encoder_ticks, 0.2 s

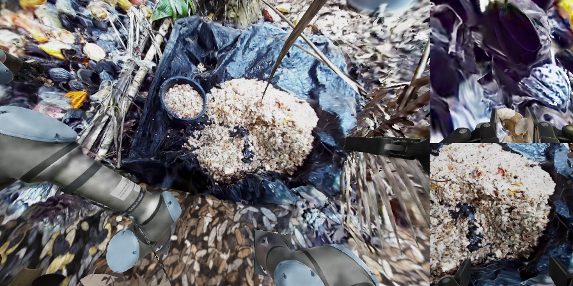R joints -72 -53 -111 -78 81 17, 372 -345 522, 47 -1 -88, -2 -100 0, 88. L joints -36 -129 -49 -61 89 2, 630 919 438, 32 42 -85, 79 -62 0, 36. Camera 226 -38 807, 37 11 -92, 13 -99 -7
1227,1440,781,1156,2972,2236,88,1643,578,1494,1359,3057,2069,36

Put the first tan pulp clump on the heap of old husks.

1227,1440,781,1156,2972,2236,88,1643,578,1502,1352,3057,2069,75
